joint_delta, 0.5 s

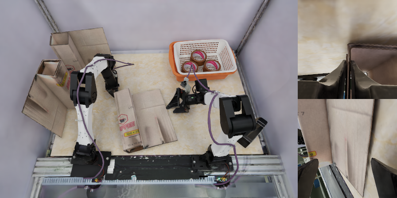R joints 10 98 47 -12 -58 18, 267 -107 69, 8 88 -47, 16 -48 -86, 87. L joints -7 132 107 -79 14 -19, 346 213 37, -28 -22 -93, 27 -95 15, 7. Camera -176 -26 961, 49 5 -87, 5 -100 -3

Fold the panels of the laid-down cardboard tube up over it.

R524523465596491566500 L529467449555649588493
